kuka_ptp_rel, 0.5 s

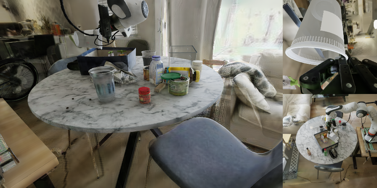R joints -6 41 -10 -87 75 81 -30, 655 105 252, -6 97 -22, 21 23 95, 6. Camera 95 -647 268, 70 56 -45, 61 -79 -5

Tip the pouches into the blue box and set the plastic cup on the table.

PTP_REL {A1 1.45, A2 -10.51, A3 -1.18, A4 -10.38, A5 -8.55, A6 2.58, A7 -20.12}
GRIP(0.1)
